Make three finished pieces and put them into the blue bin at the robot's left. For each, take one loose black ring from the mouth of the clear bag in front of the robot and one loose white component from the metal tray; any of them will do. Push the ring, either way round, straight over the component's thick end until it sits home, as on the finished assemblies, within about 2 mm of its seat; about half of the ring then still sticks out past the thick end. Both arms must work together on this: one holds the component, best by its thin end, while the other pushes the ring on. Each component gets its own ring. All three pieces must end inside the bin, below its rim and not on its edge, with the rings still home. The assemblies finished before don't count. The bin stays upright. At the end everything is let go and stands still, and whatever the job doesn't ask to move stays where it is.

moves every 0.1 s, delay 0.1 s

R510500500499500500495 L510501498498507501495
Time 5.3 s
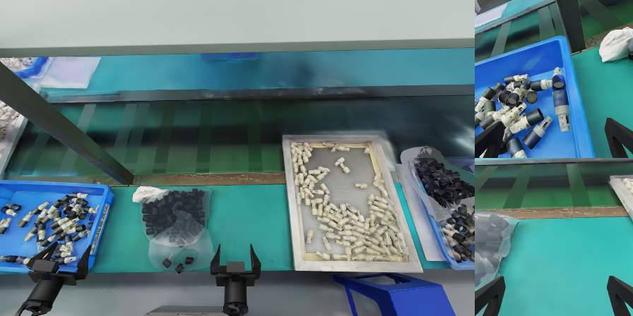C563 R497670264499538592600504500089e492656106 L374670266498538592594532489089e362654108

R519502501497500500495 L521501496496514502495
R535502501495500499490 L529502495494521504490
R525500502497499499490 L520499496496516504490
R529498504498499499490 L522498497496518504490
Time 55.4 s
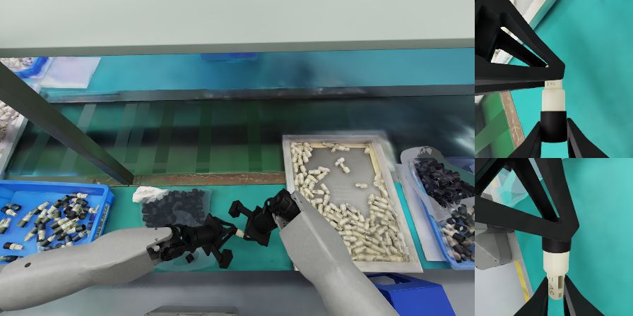C563 R505678271453585477531540586013e577614187 L496676277570567524460565435022e355624232

R494497498 L510503486498503499500
R494497499 L511502486498503499500
R494497498 L510502486498503499500
R494497498 L510502486498503499500
R494496498 L510502486498503499500
R494497498 L506501490499502501500
R494497498 L501499493500501502500
R494497498 L503501492
R495497499 L507503490499503499500
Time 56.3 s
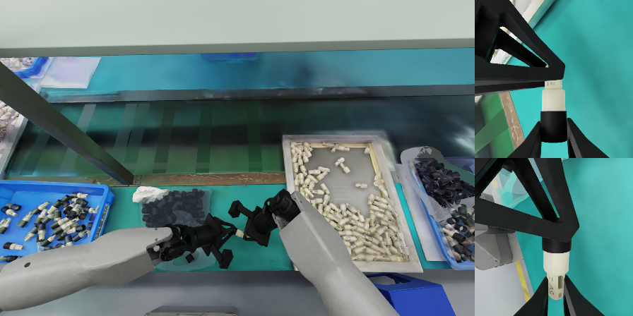C563 R505677271452585477531541586013e577614187 L496676277569569524459564435022e355624232

R496498499 L510504489498503498500
R496498499 L512504486498503498500
R495497499 L513503485498503498500
R495497499 L515503484498504497500
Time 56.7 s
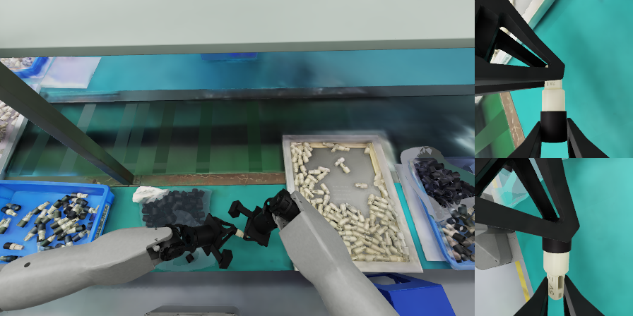C563 R505678271453585477531540586013e577614187 L496676277570568524459564435022e355624232

R495497498 L514503484498504498500
R494497498 L513503484498503498500
R493496498499498503500 L511503485498503499500
R493496498499498503500 L511502485498503499500
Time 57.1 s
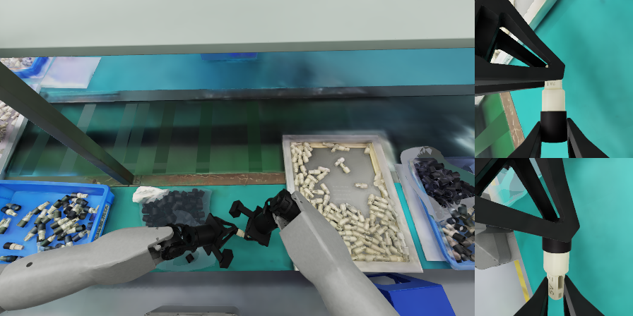C563 R506678271453585477532540586013e577614187 L497677277570567523460565435022e356625232

R492495498499499503500 L511502485498503499500
R492495499 L511502485498503499500
R492495499 L511502486498503499500
R492496498 L511502486498503499500
R492495499 L497498494500501502500
R492495499 L484494503501498505500
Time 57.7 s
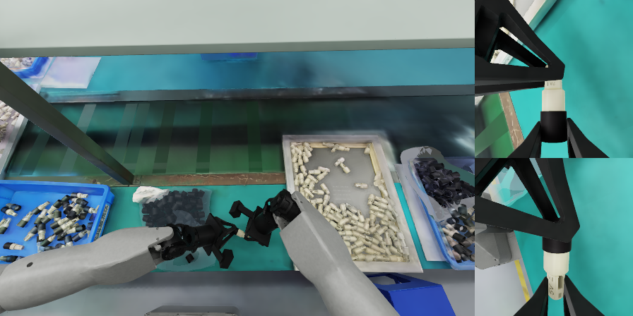C563 R506678271453585477531541586013e576614187 L496676277570568523459564435022e355624232

R493496499 L483495504501499504500
R498498500 L487497505
R504502500 L491499504
R506503499 L491500504
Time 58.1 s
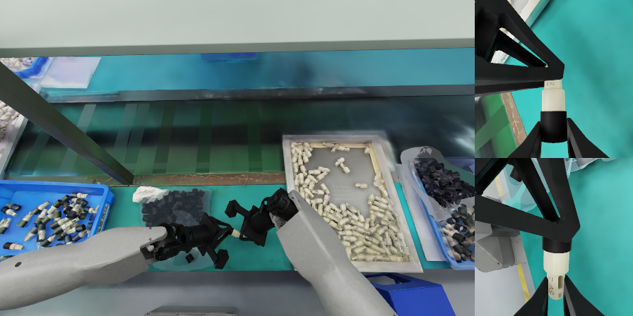C563 R502676270450583476528542586013e576615187 L493674277568569523457563436022e352622232

R506504500 L494501504
R506504501 L497503503
R506503500 L498503503
R504502500 L498503503
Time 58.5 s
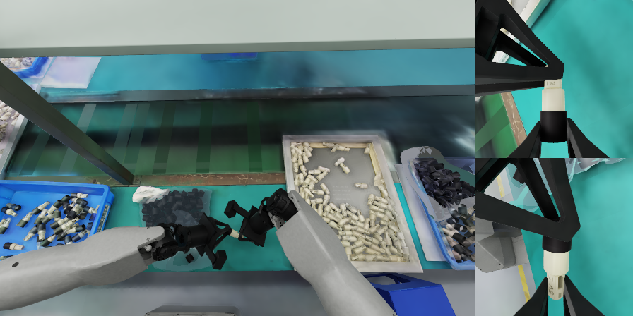C563 R501676270449583476528542586013e576615187 L492674276569569522457564436022e352622232

R504502500 L498503503
L499502501
hold
hold
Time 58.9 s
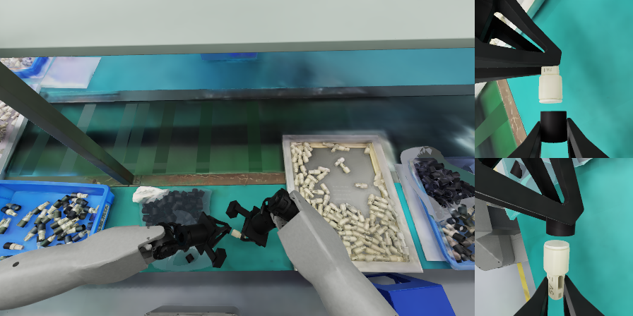C563 R503676270451583476528542586013e576614187 L491675278568570524457563435022e351622232

hold
L499498500
L498496501
L499497500
L500497499
L502497499
L503498499
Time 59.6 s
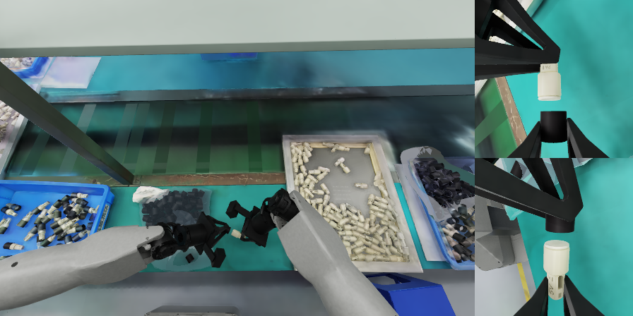C563 R503676270451583476529542586013e576614187 L490675278567570524457563435022e351622232

L503498499
L503498499
L502498499
L503499499
L503498499
L503498499
L502499499
hold
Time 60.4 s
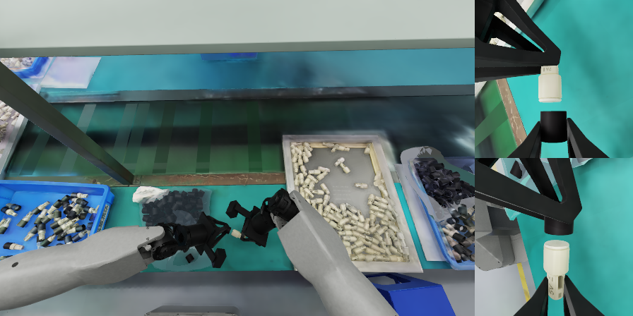C563 R503676270451584476529542586013e576614187 L491674277567570524457563435022e351622232

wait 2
L499498501
L498498502
L499498501
L500498500
L501499499
L501499500
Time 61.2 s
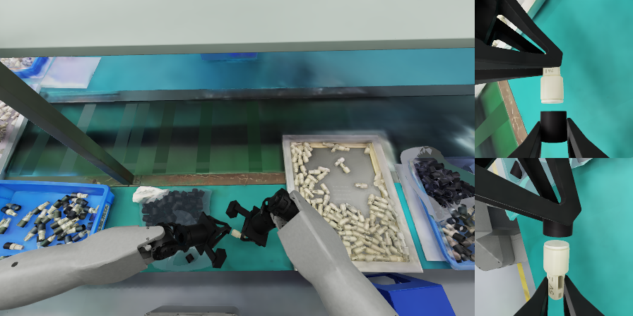C563 R503676270451584476529542586013e576614187 L491674277567570524457563435022e352622232

L502500500
L502500500
hold
hold
hold
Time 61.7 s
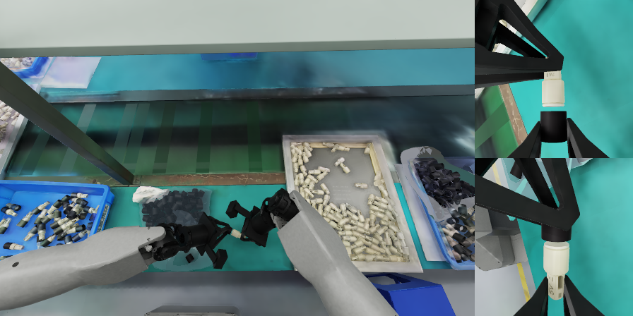C563 R503676270451583476529542586013e576614187 L492674277567570524457563435022e352622233

hold
L501502499
L502504498
L504504497
L506502496
L508503494
L509503492499501499500
L510504491499502498500
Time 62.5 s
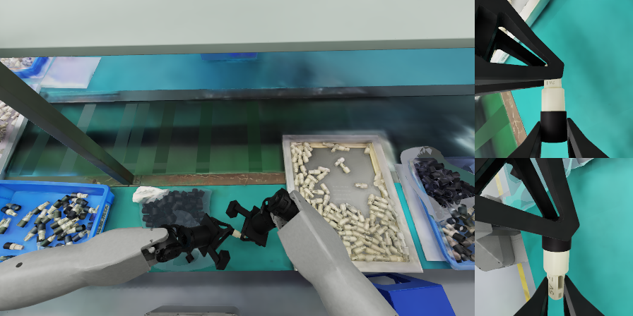C563 R503676270451584476529542586013e576614187 L494674277567570524458563435022e354622232

L511505489499502498500
L509505489498502499500
R498499500 L509504488498502499500
R496498500 L509503489498503498500
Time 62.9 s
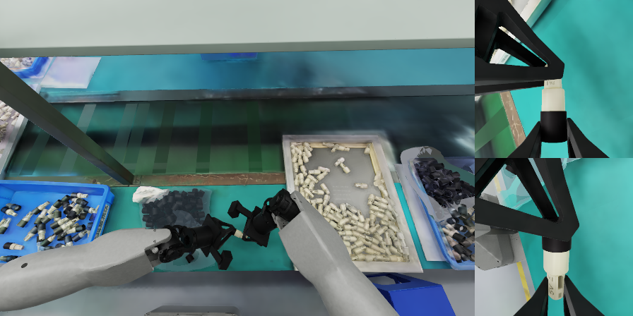C563 R504677270451584476530542586013e576614187 L495675277568569524458564435022e355623232

R496498500 L510503488498503498500
R496498500 L509502488498503498500
R496497500 L509501487499502499500
R495497500 L508501487499502499500
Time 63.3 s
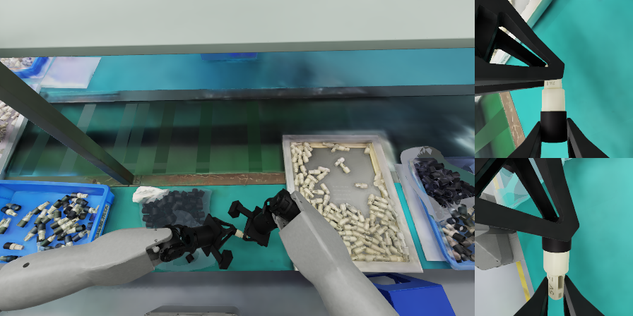C563 R505677270452585477530541586013e576614187 L495676277568569524459564435022e355624232

R495497499 L508501488498503499500
R495497499 L508502487498503499500
R495497499 L508501487498503499500e503506496
R495497499 L507501488498503499500
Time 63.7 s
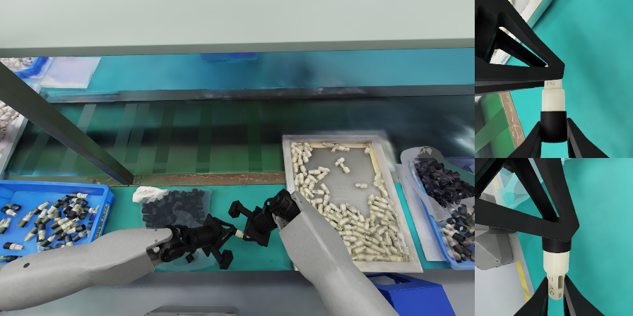C563 R505677270452584477531541586013e576614187 L496676277568569524458564435022e355624232

R495497500 L508501487499503498500
R495497500 L508501488499503498500
R495497499 L507501488498503499500
R495497500 L507501487498503499500
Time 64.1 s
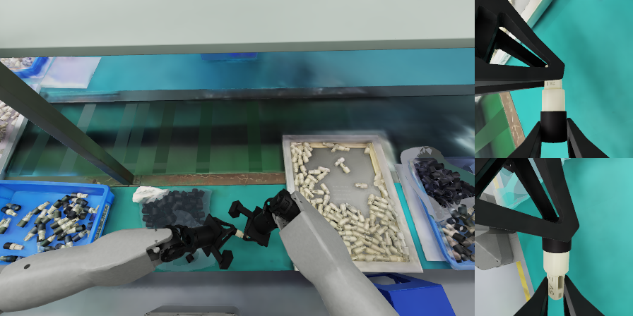C563 R505677270452585477531541586013e576614187 L496676277568569524459564435022e355625231

R495497500 L507501487498503499500
R495497499 L505500491
R495497500 L504499494499502499500
R495497500 L506500491498502499500
R495497499 L508501489498503498500
R495497500 L509502488498503498500
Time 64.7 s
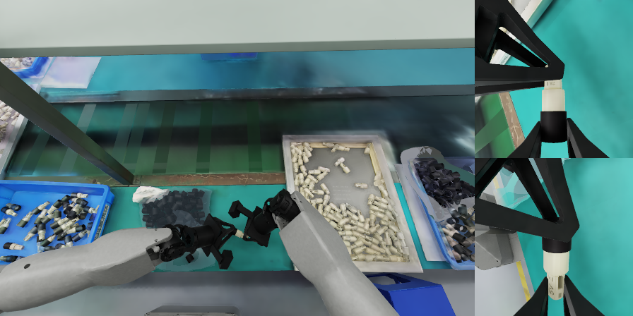C563 R505678270452584477531541586013e576614187 L496676277569569524458564435022e355625231

R495497500 L511502487498503497500
R495497499 L512502486498503497500
R495496499 L513502485498503497500
R494496499 L512501485498504498500
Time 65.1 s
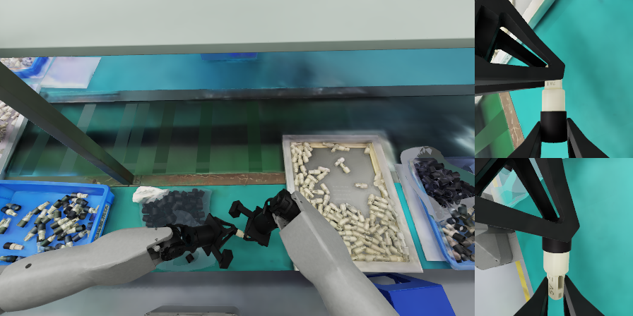C563 R505678271453585477531541586013e576614187 L496676277570568523459564435022e356625231

R493496499 L511501484498504498500
R493496498 L510501485498503499500
R492495499 L510501485498503499500
R492495499 L510500485498503498500
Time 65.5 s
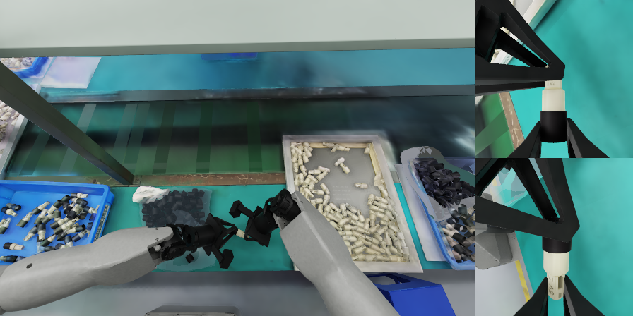C563 R506678271453585477531541586013e577614187 L497676277570568523459564435022e356626231

R492495498 L510500484498504498500
R492495498 L510501484498504499500
R492495498 L510501485498504499500
R492495498 L506499488499503500500
R492496498 L501497491500502502500
R492495499 L503498489499502501500
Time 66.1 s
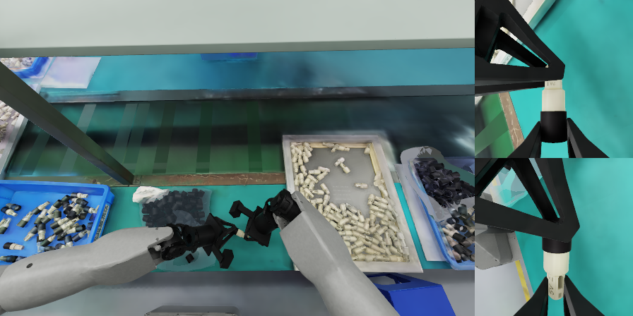C563 R506678271453585477531541586013e577614186 L496676277569568523459564435022e356625231

R493496499 L507501488498503498500
R494497500 L510502487498503497500
R494497500 L512502486498503497500
R494496499 L513502484498504497500
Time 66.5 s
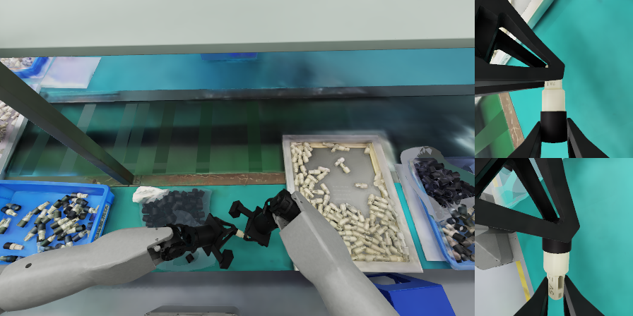C563 R505678270452585477531541586013e577614187 L496676277569569523458564435022e356625231

R493496499 L515502483498504497500
R493495499 L513501483498504497500
R492495499 L512501482498504498500
R491495499499498503500 L512501482498504498500
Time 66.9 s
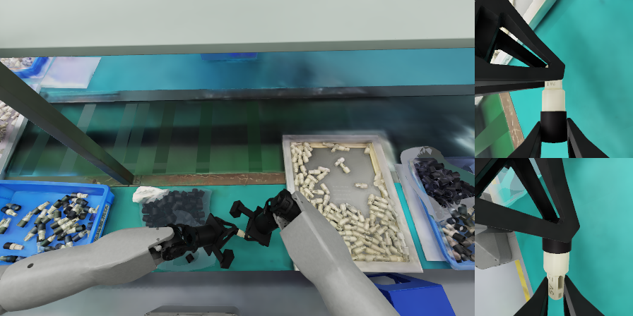C563 R506678271453585477532540586013e577614186 L497677277570568523459564435022e356626231

R491495498499498503500 L512500483498504498500
R491495499 L511500483498504498500
R491494500 L511500484498504498500
R491494499 L511500484498504498500
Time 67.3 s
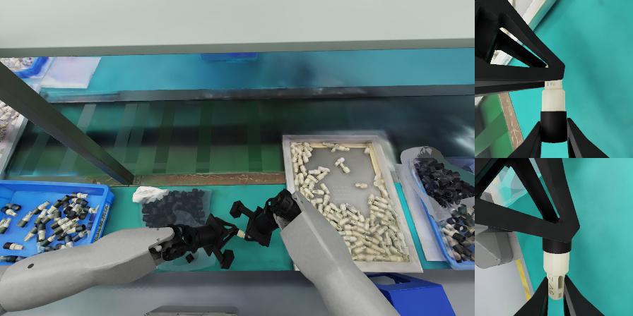C563 R506678270453585476531541586013e577614187 L497677277570568523459564435022e356626231

R491494500 L511500484498504498500
R491494500 L498496493499501501500
R491494499 L485492502501499504500
R491495500 L483492503501500503500
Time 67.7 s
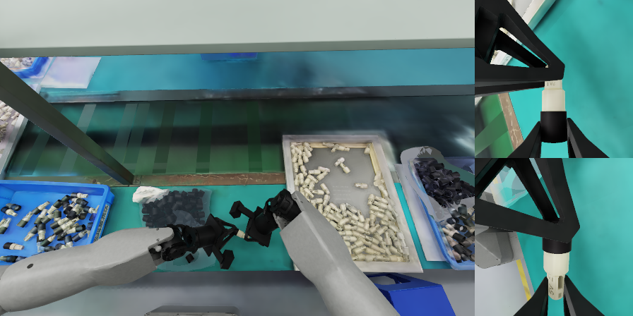C563 R505678270452584476530542586013e576614187 L496676276569569523459564435022e356625231

R496497501 L486496504
L490498504
R504502499 L491499503
R505503499 L494501502
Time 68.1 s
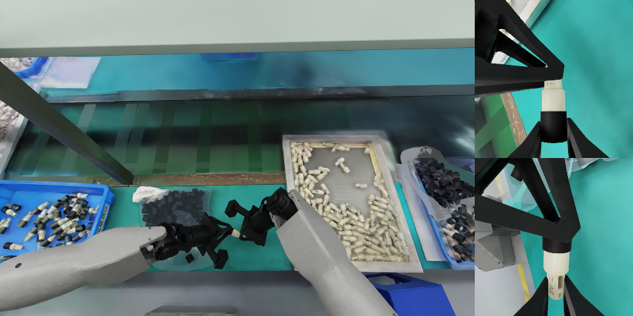C563 R502676270450583475528543586013e576615188 L493674277569569522457563436022e353623232

R504503500 L497503501
R504502500 L498503501
R503501500 L498502501
R503501500 L498502500
R503501501 L498502500
R502501501 L498502500
L498501501
L498501501
L498501501
L498501501
hold
L498501501
hold
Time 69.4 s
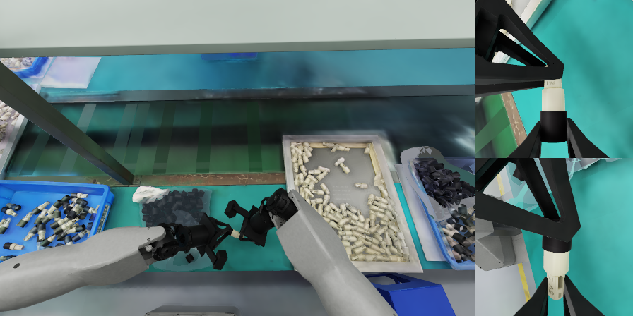C563 R502676270450583475527542586013e576614188 L492674277569569523457564436022e352623231

hold
R496498499 L503499499
R496498499 L503498499
R497499499 L502499499
R498500499
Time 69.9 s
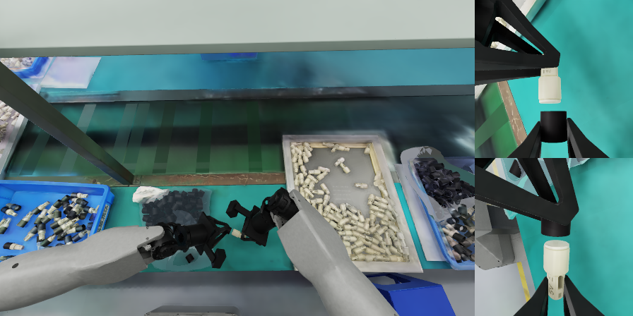C563 R503676270451584475528542586013e576614187 L491674277568570523457563436022e351623231

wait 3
L500499501
L499498503
L499498503
L500499502
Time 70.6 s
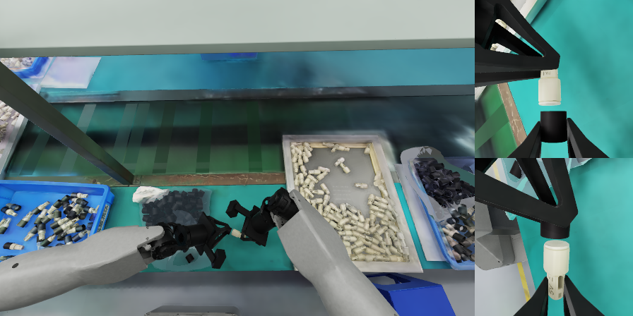C563 R503676270451583475528542586013e576614187 L491674277568569522457563436022e352623231

L501499501
L502499501
L502500500
L502499500
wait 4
L502501499
L503503498
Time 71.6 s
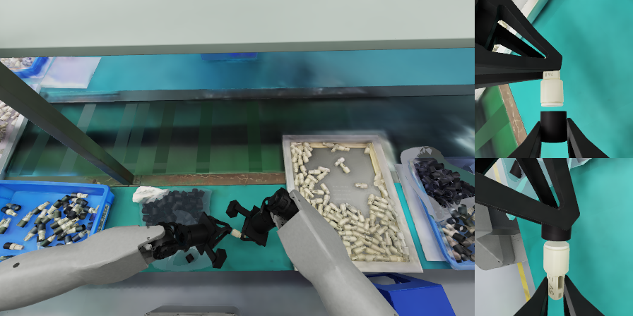C563 R503676270451583475528542586013e576614187 L492674277568569523457563436022e352623232

L505503497
L505503497
L507503495
L508503493499501499500
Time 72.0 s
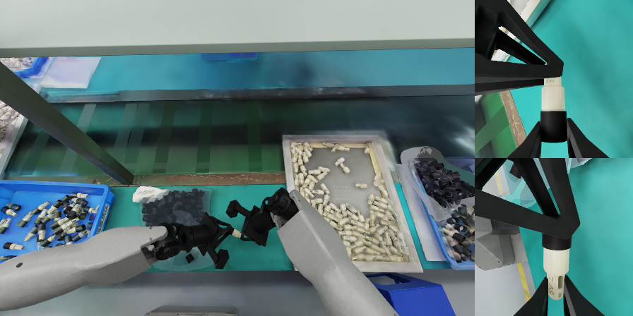C563 R503676270451583475528542586013e576614187 L493674277568570523457563436022e353623232

L510504491
L510505489499502499500
R498499500 L510505488
R496498500 L509504489498502498500
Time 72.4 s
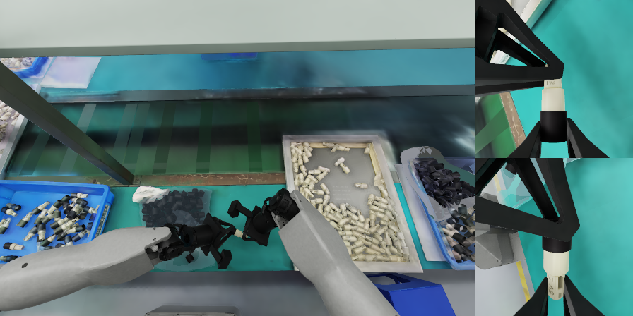C563 R504677270452584476530542586013e576614187 L495675277568569523457564436022e355624232

R496497500 L509503489498502498500
R496496500 L509503488498503498500
R495496500 L509502488499503499500
R494496500 L508501488499503499500
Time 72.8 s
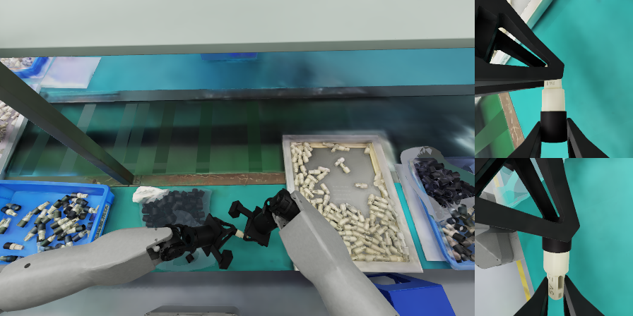C563 R505678270452585476530541586013e576614187 L496676277569569523458564435022e356625231

R494496500 L507501488
R494496500 L507501488498502499500
R493496500 L507501489498502499500
R493496500 L507502488499502499500
R494496500 L507502488499503499500
R493496500 L507501488499503499500
R494496500 L505500492499502500500
R493496500 L503499495499501500500
R494496500 L505500493
R494496500 L508502490
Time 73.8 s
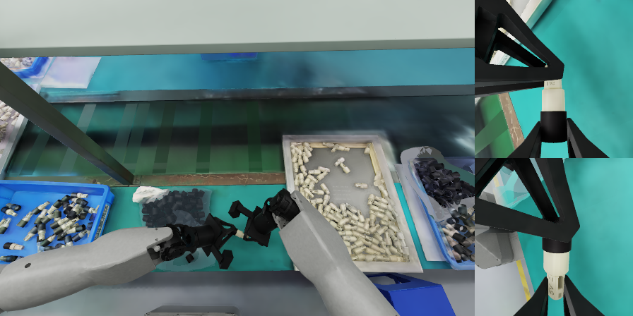C563 R505678270452585476530541586013e576614187 L496676277568569523458563435022e356625231

R494496500 L509502489499502498500
R494496499 L511502488499503498500
R494496499 L512502487498504497500
R493495499 L512502486498504497500
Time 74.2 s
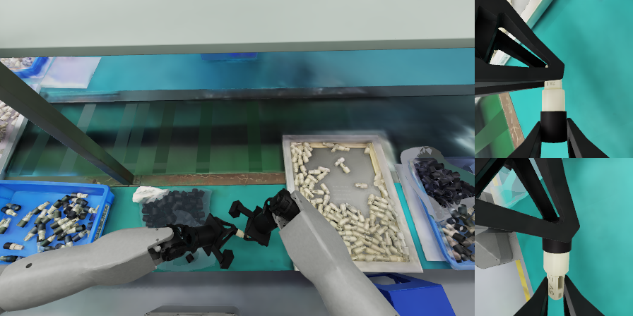C563 R506678271453585476531541586013e576614187 L496676277569569523458564435022e356625231

R493495498 L511501485498503498500
R492494498 L510501485498503498500
R491494498 L510500486498503499500
R491494499 L510501486498503499500
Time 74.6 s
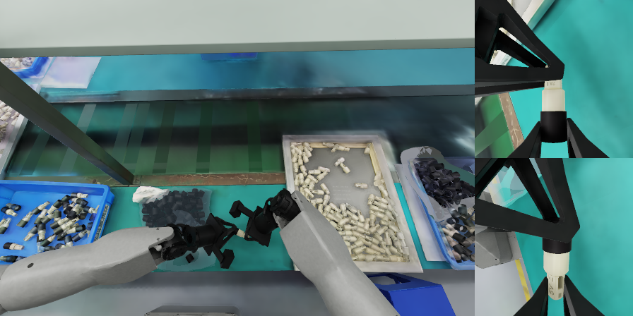C563 R506678271453585476531541586013e576614187 L497677277569568523459564435022e356625231

R491494499 L510501485498503498500
R491494499 L509500486499503498500
R491494499 L509500486498503499500
R491494498 L509500485498503499500
R491494499 L505499489499502499500
R491494499 L500497493499501501500
R491494499 L503498491499502500500
R492495499 L506501489499503498500
R493495500 L509502488499503497500
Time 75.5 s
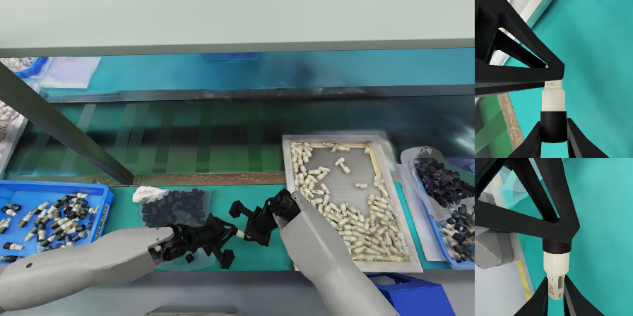C563 R505678270452585476531542586013e576614187 L496676277568569523458563435022e356625231

R493495500 L511502487499503497500
R493495499 L512502485498504497500
R492495499 L514502484498504497500
R492495499 L513501484498504498500
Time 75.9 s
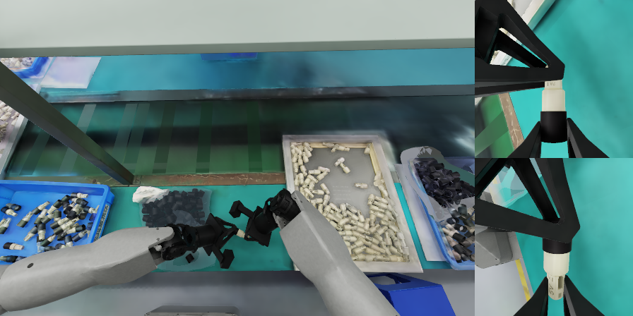C563 R506678271453585477531541586013e576614187 L497677277570568523459564435022e356626231

R491494498 L512501483498503498500
R490494498500499503500 L511500483498503498500
R490494498500499503500 L511500484498504498500
R490493499500499503500 L511500484498504498500
R490493499500499503500 L511499485498503498500
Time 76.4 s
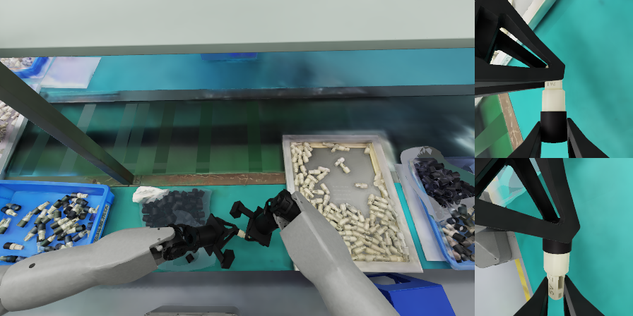C563 R506679270454586477532541586013e577614187 L497677277570568523459564435022e357626231

R490493499500499503500 L511499484498503498500
R490493499500499503500 L511499484498503498500
R490493499500499504500 L497496494500501501500
R489493500500498504500 L484491503501499504500
R491494500500498503500 L483492504501500503500
